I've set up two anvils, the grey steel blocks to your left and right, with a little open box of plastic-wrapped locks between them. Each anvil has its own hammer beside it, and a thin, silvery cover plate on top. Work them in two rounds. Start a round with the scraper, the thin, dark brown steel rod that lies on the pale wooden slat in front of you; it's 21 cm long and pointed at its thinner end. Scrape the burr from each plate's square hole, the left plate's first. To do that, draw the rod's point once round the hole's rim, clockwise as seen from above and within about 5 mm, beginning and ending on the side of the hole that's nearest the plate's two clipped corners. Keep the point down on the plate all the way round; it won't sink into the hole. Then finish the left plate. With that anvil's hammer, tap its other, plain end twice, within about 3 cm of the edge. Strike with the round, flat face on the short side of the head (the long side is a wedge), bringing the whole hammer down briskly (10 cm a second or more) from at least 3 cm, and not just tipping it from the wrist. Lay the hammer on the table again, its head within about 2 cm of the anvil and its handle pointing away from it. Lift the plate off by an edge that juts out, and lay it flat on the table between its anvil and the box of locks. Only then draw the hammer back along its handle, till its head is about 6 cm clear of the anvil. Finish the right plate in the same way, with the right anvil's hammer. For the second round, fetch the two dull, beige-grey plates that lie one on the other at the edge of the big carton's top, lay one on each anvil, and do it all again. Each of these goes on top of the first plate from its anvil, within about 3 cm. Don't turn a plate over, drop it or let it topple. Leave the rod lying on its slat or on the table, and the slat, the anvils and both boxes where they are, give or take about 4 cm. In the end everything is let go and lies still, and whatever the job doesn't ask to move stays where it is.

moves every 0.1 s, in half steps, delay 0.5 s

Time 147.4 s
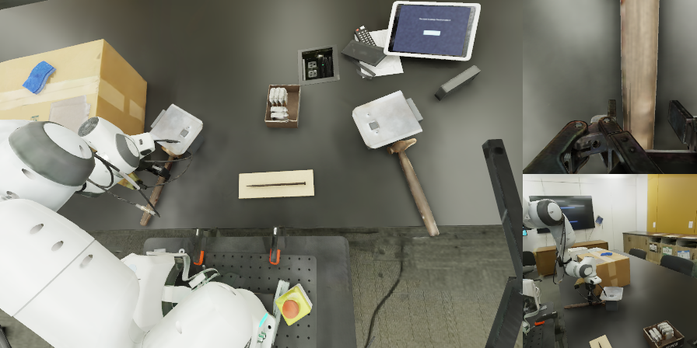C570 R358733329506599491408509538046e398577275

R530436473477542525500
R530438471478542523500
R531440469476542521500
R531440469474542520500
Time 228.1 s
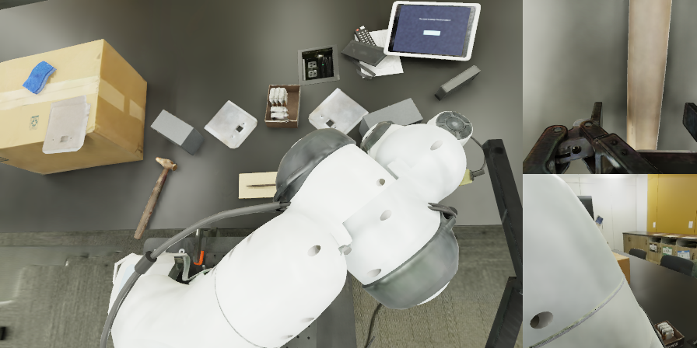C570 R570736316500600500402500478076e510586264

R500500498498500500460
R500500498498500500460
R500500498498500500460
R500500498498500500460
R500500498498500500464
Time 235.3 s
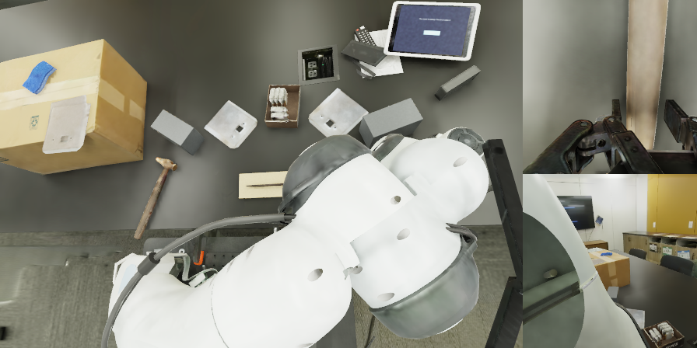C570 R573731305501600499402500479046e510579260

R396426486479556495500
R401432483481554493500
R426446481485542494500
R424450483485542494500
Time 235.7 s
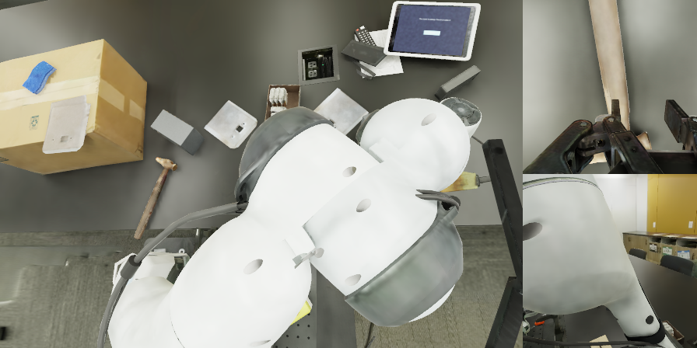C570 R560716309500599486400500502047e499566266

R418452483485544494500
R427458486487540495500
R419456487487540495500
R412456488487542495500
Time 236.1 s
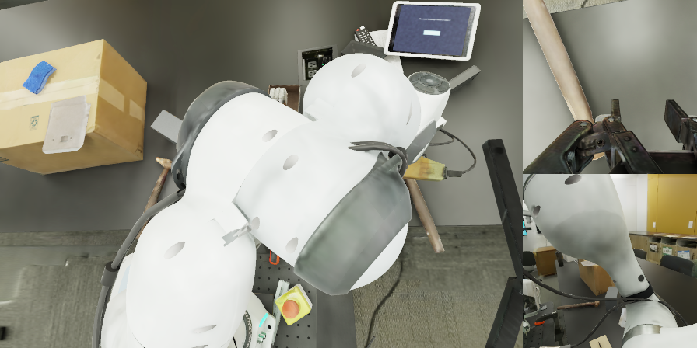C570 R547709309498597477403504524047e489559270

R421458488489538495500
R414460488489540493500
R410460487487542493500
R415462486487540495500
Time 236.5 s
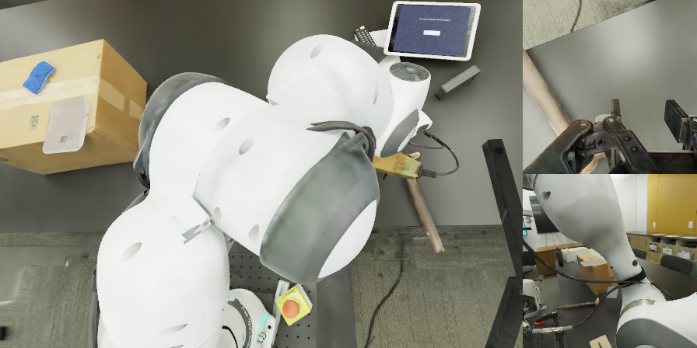C570 R538706309495596472408507539047e483556271

R408462487487540495500
R406464488487542495500
R408466487487540495500
R405466486487540495500
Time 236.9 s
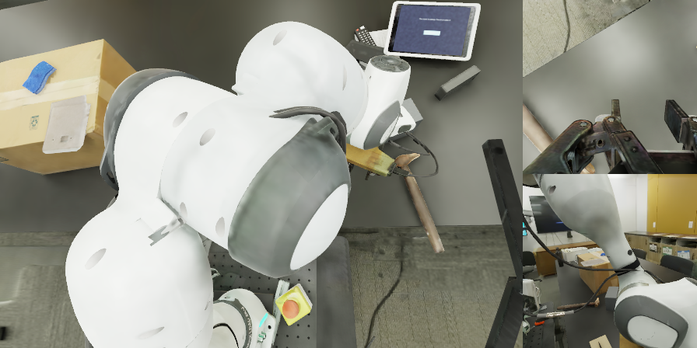C570 R524702309491594467418512556047e477552271

R402466487487540495500
R402466487487540495500
R400466487487540495500
R398468488489540495500
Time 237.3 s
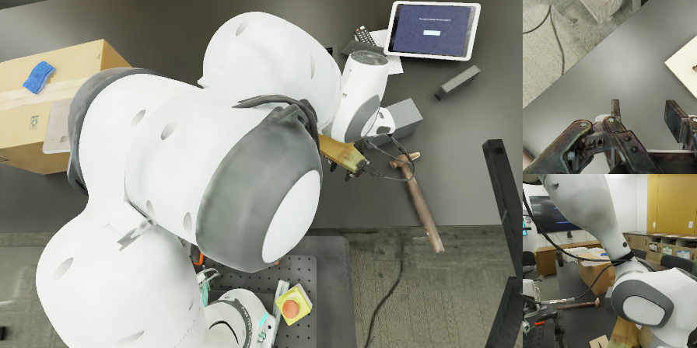C570 R511700309486592463429517569047e472550271

R406470488489536495500
R404470490488536497500
R400468489488536497500
R422472490490530498500
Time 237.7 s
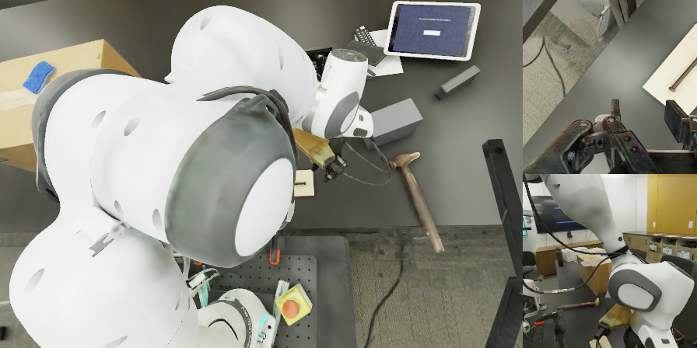C570 R499698308482590460441522578047e468548271

R420472490490530498500
R414472490490532498500
R404472490488534497500
R397470492488536497500
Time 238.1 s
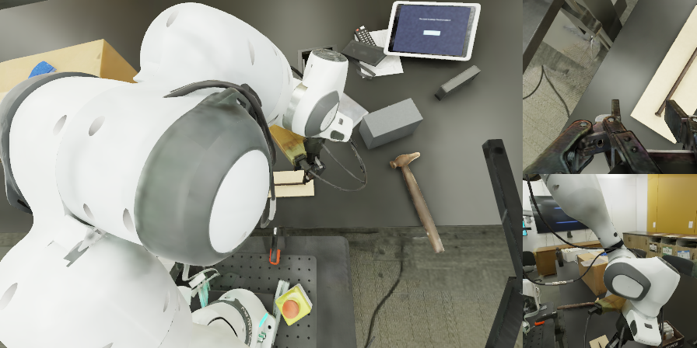C570 R485696308476588459454527585047e464545270

R395470492488536499500
R395468492488536499500
R399468491488534499500
R399468491488534499500
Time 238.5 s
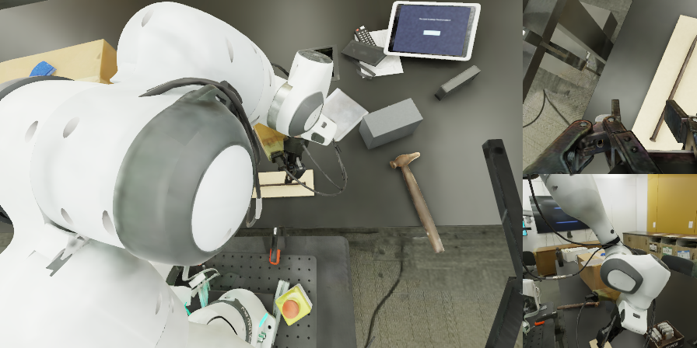C570 R474695308471586458466531589047e460544269

R399468491486534498500
R399468493485536500500
R399468493487536501500
R401468493487536501500
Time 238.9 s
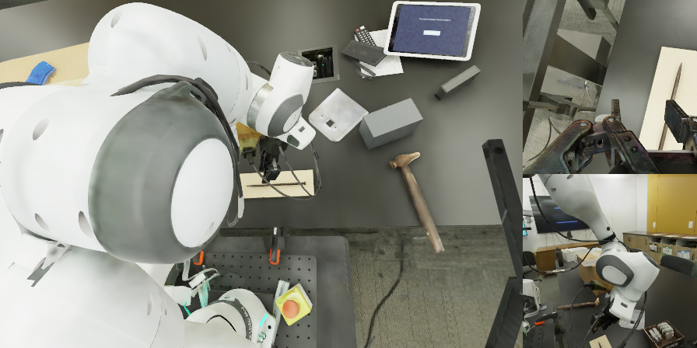C570 R457693308463583459481537591047e457542268

R401468493487534501500
R403468494487534501500
R402468496487534501500
R402468496487534501500
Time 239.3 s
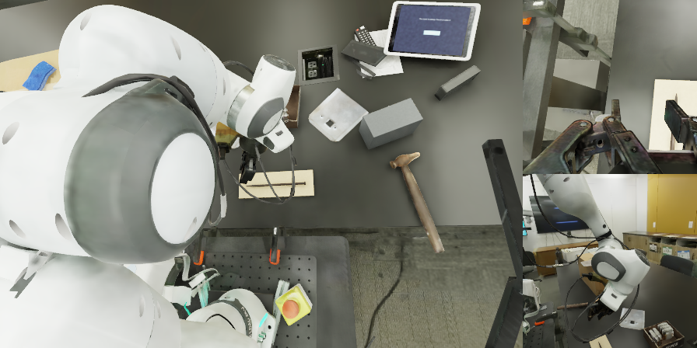C570 R444691309457581460493541591047e454541266

R403468498487536501500
R405470499487536501500
R407470499487536501500
R409472501487536501500
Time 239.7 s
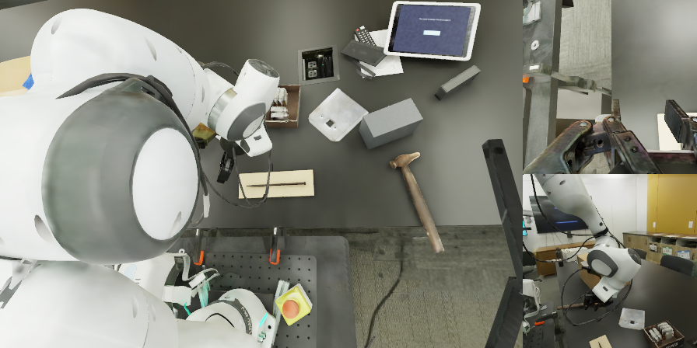C570 R427688310448577463507547588047e451539265

R410474504487536501500
R412476504488536499500
R414476507488538499500
R414476507487538501500
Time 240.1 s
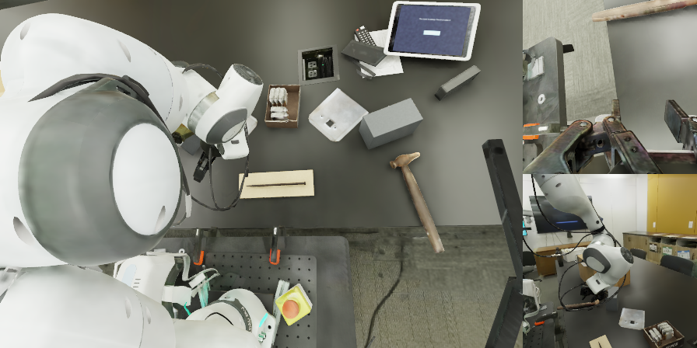C570 R412684310440573467519553583047e448538264

R414474507487538501500
R416474507487538501500
R416474507487540501500
R417474508485540502500
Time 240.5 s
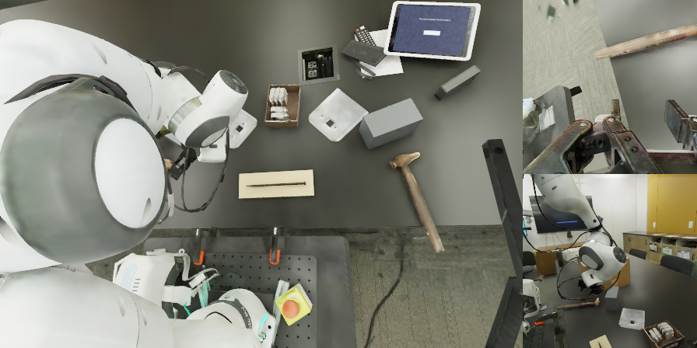C570 R399681312433569472528558576047e445538263

R417474508485540502500
R419476508484540504500
R419476510483540504500
R419476510482540506500
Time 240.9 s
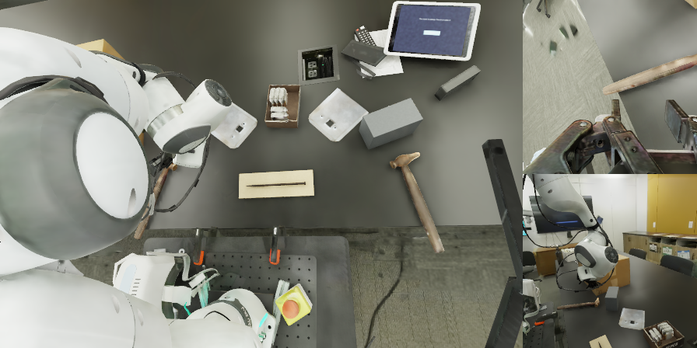C570 R383677314425563481539565565047e442537261

R419478510480540505500
R418478512480540507500
R418480512480540507500
R416480516479540509500
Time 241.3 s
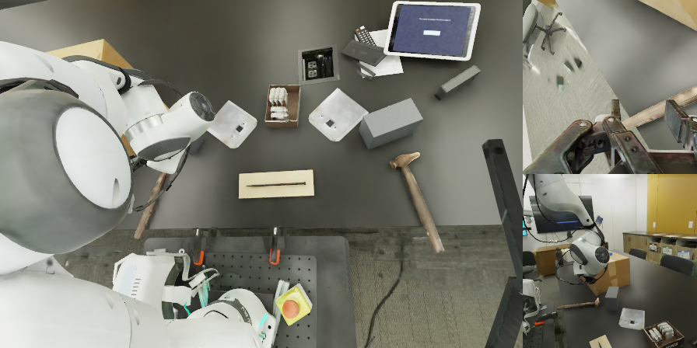C570 R368674317419558491545572553047e439537260

R415482517479540509500
R413486517477538511500
R411492516477538511500
R411496516476536512500
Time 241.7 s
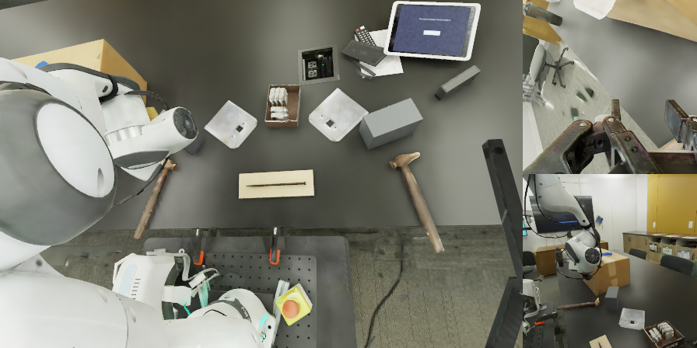C570 R356670318415552501548578539047e436537259

R410500514474536512500
R410504514474534514500
R414506513474532512500
R424508514477528511500
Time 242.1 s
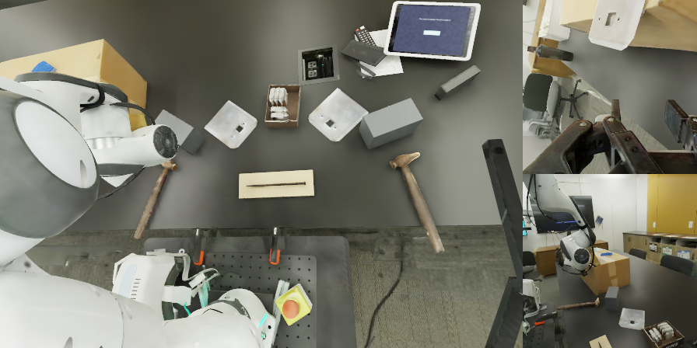C570 R343665320412546513547585523047e432537259

R437510513481524510500
R458514510486516505500
R467514508487514503500
R471514509489512501500
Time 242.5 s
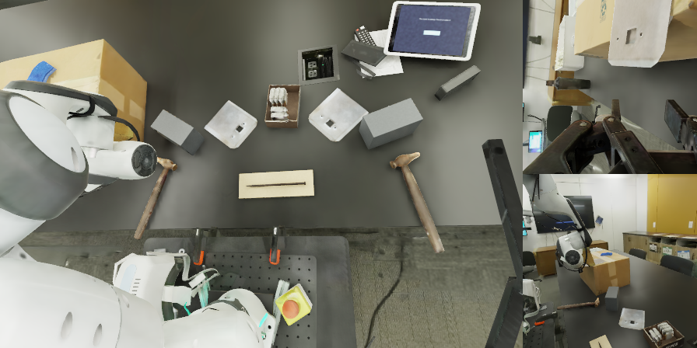C570 R329663321411539523541591507047e428539260

R471512507489512501500
R474512504492510500500
R477514502492508500500
R477514500492508498500
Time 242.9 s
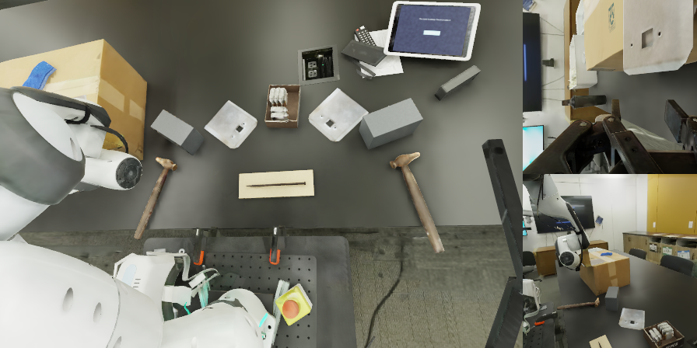C570 R320662322411535529535594496047e425542263

R479514501492508498500
R477514500492508498500
R484514500495506497500
R490516499497504495500
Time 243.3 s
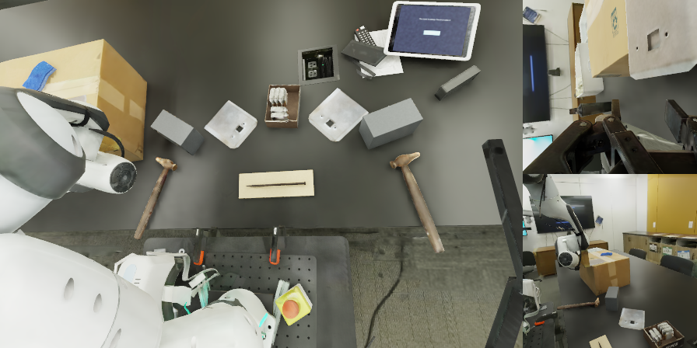C570 R317661323411533532532594492047e423543264

R496516501497502495500
R498516500497502495500
R500516500498502493500
R500516500498502493500
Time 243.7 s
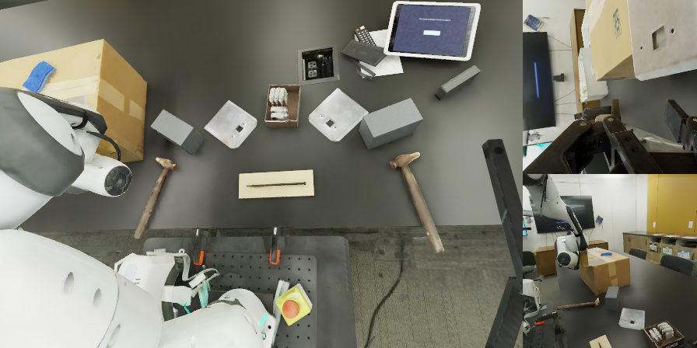C570 R314661323411532534530595489047e423543264

R498512500
R498508500
R500506500
R501504502
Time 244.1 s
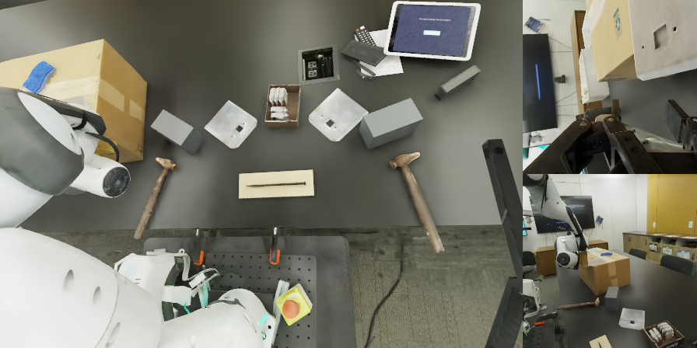C570 R314662323412533534530594488047e422544264

R503502503
hold
hold
hold
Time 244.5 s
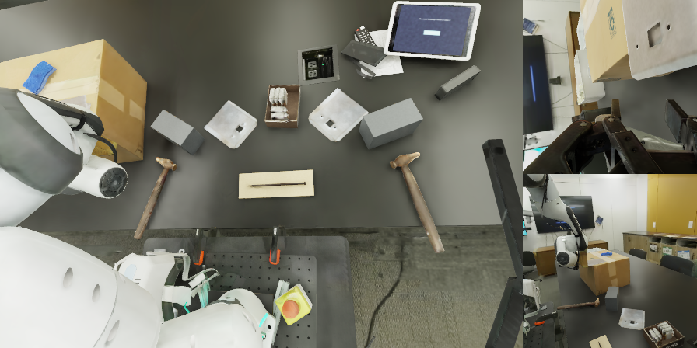C570 R313663322413535534532594487047e421544265

hold
hold
R495514505507506514492
R491528512513512528492
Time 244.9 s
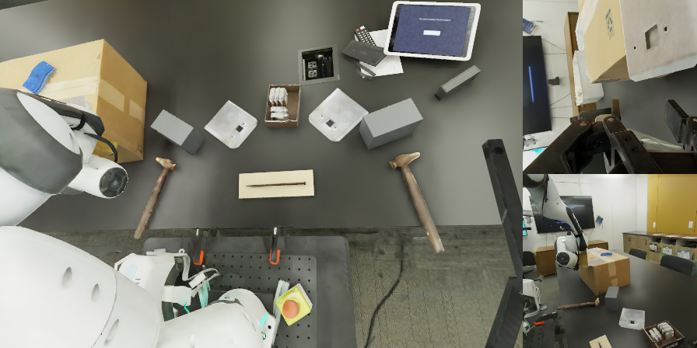C570 R314663323413535534532594487047e421545265

R487544517519518540494
R489560520520520544500
R487554526515518537500
R479538532513512530500
R474514537509508521500e505570555
R472494538508504517500e514552543
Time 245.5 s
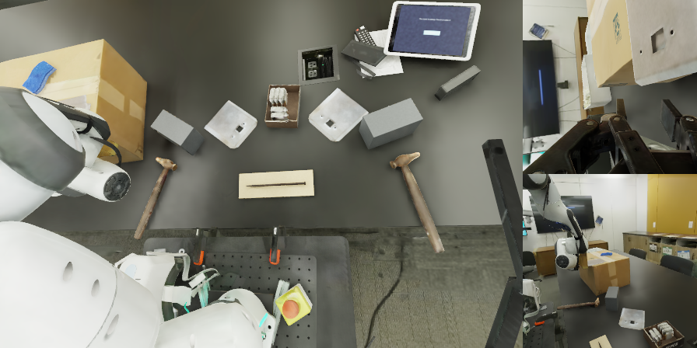C570 R311665325411522541520598492038e419550270

R476484531507502514500
R481482526505500514500
R485484517503498511500
R487484511503498511500
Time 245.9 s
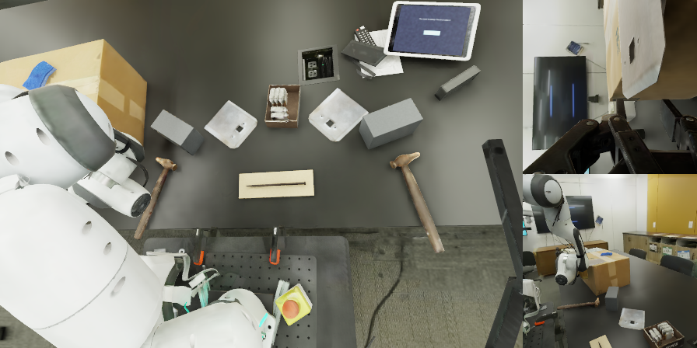C570 R310674328412510547509600496038e417560278

R491484504501498511500e527520523
R494484499502496509500e528516521
R499486498502496509500
R500488500502496507500
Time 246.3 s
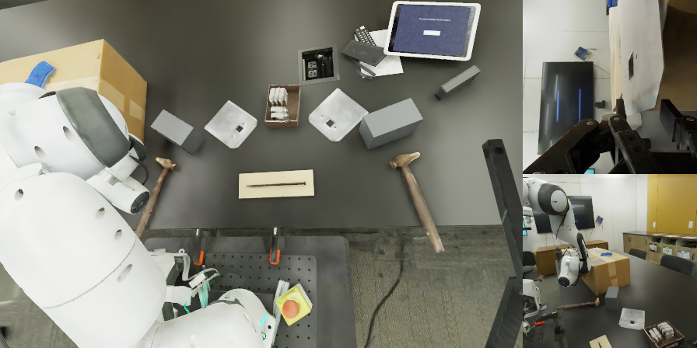C570 R307674333413506549506600498038e417565281

R500486500502498507500
R498486500500498506500
R499490498501498504462
R500494498501500504462
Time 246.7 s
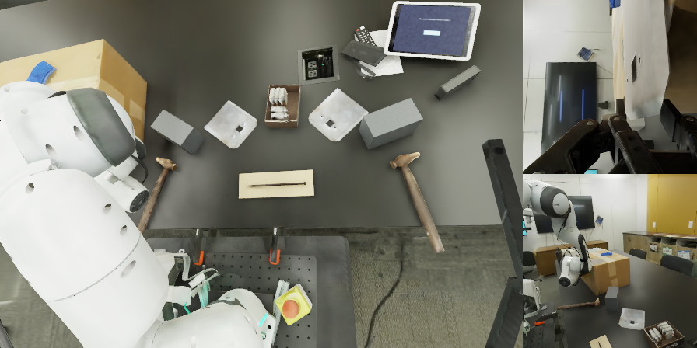C570 R306673333413505549505600498038e418566283

R500496498501500502465
R500500498500500502474
R501500496500500500483
R500500498500500500493
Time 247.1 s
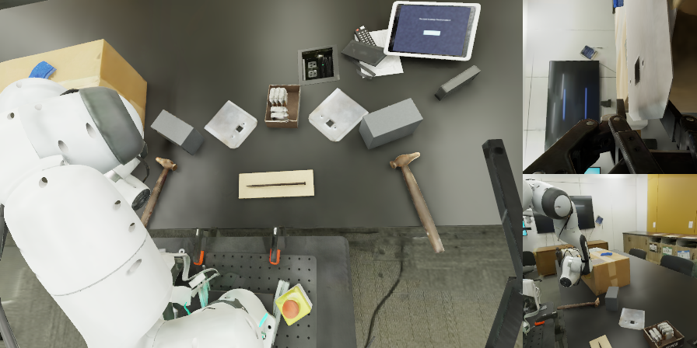C570 R306672333412503548503600499036e420567284

R500500498500500500495
R500500498500500500495
R500500498500500500495
hold
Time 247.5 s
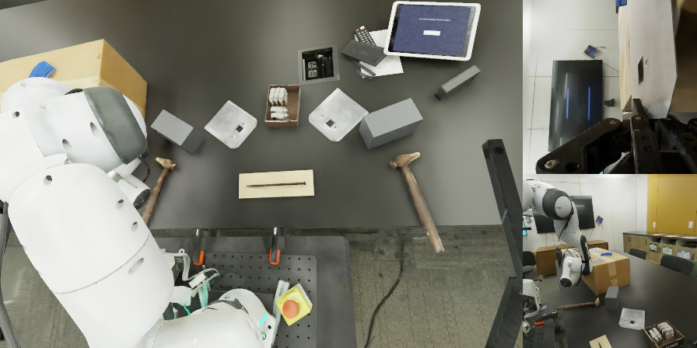C570 R306672333412502548501600499006e420568284

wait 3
R502472499
R502442499500496500495
R520434501505484505495
R541432502508472508495
R570450510506470508496
R593470516504474507496
R601482516502480507496e557478502
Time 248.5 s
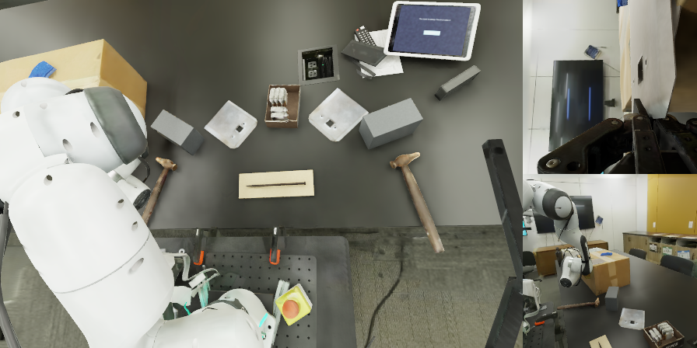C570 R305669333412500547500600500005e422567284

R600488511500482506496e553482501
R596488510499484506496
R594490512499484506496
R592490511499484504496
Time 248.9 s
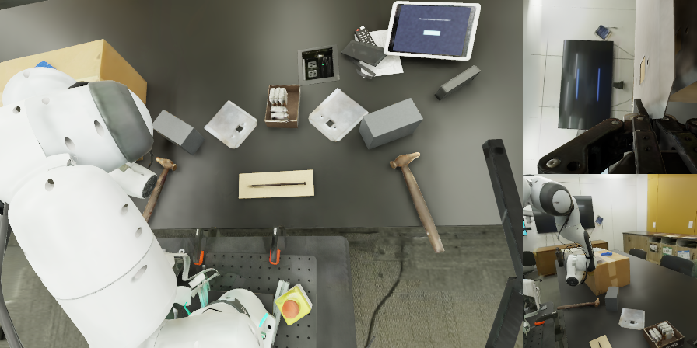C570 R314664335406495534496600506005e428565285

R592490513499484504496
R593490516497484505496
R593490517497484505496
R592494519497484505496
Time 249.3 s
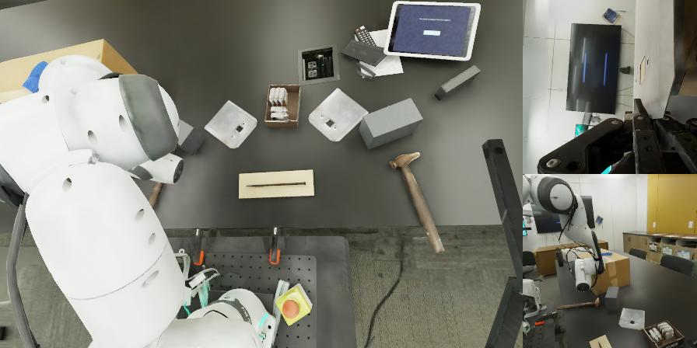C570 R328665336404491527493599507005e435565287

R591496523497484505496
R590500527497482503496
R587506531497482503496
R587512532497480503496
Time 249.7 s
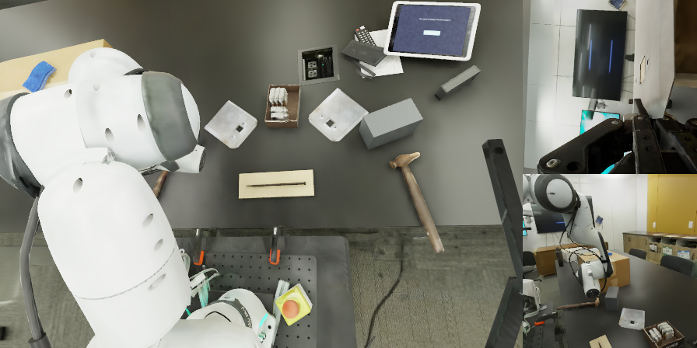C570 R342666337402489519490599507005e442565288

R584518534496480501496
R584524536496478499496
R583528538496478499496
R581534537495476497496
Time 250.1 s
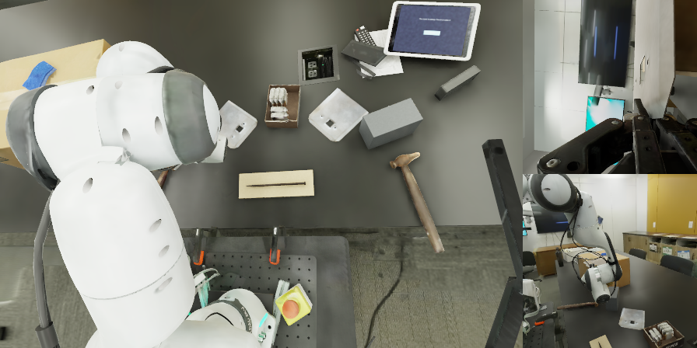C570 R355667338401487511488599507005e447566289

R579538539495474495496
R577544538494472492496
R574548540494470490496
R571556539493470486496
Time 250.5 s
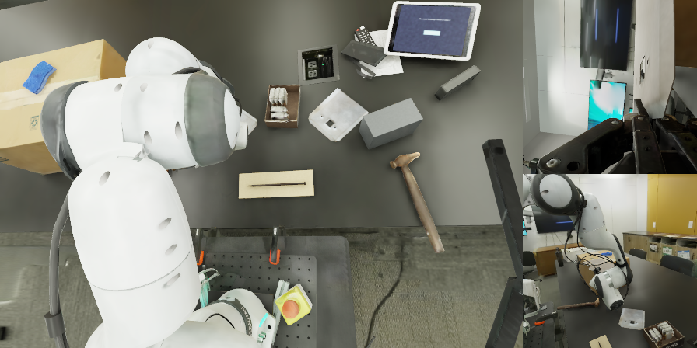C570 R370671341401488500488599505005e452571291

R566562540494468484496
R560570538490468481496
R555574537489466479496
R539582533489468479496
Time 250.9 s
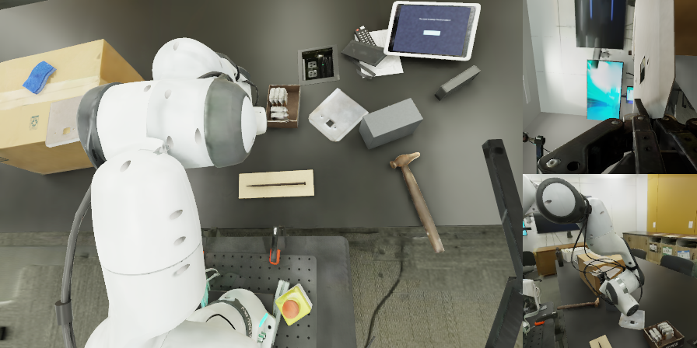C570 R380676342401491489491600502005e455578293

R525582531489470479496
R510566527490476483496
R502556525493482486496
R500546525496488491496
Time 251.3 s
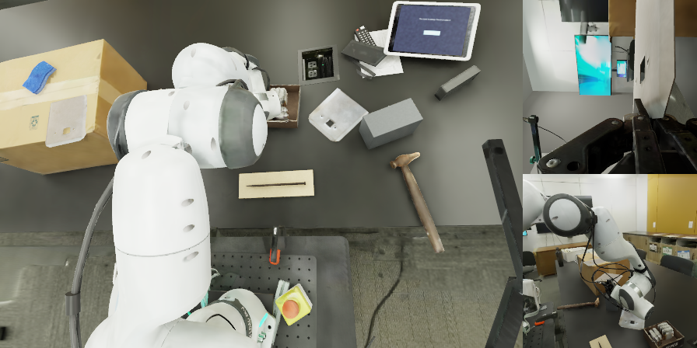C570 R390686344403498474499600498005e456588296

R500538523498492491496
R502524523498494493496
R502518523500496494496
R502514523499496496496
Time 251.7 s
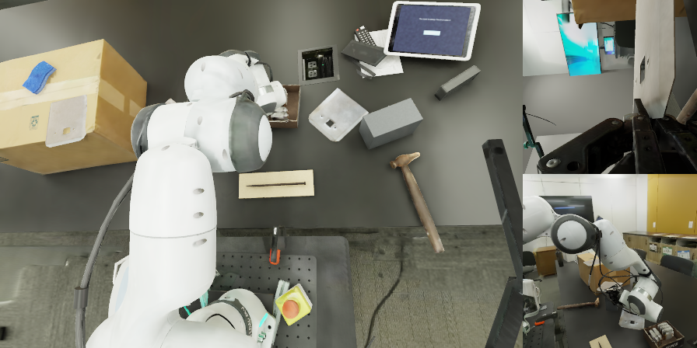C570 R393697345407504464506600493005e456599298

R502514523499496496496
R501512521499496496496
R501512521499496496496
R501512521500496494496
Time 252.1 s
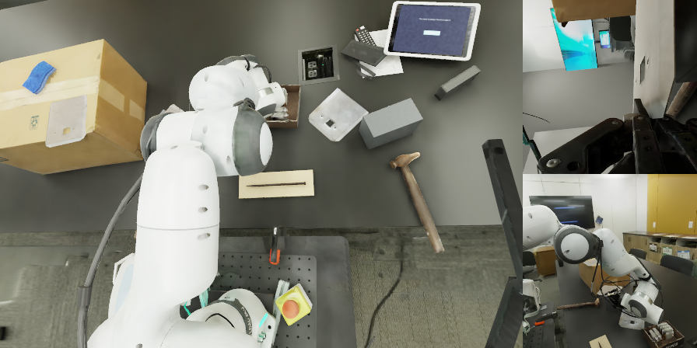C570 R393703345408505462508599493005e455606298

R501510521500496494496
R501504521500498494496
R501504521500498494496
R501502519500498494496
